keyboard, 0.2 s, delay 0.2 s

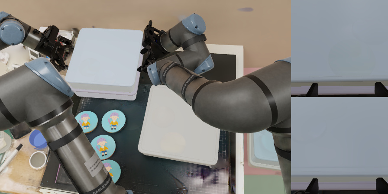R -98 898 687, -68 72 9, 12 0 99, 87. L -367 895 702, 68 73 -8, -13 1 -99, 87. Camera 987, -7 86 50, 100 8 0

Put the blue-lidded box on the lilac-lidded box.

R> d2 r1 L> a2 r1 s1 x1
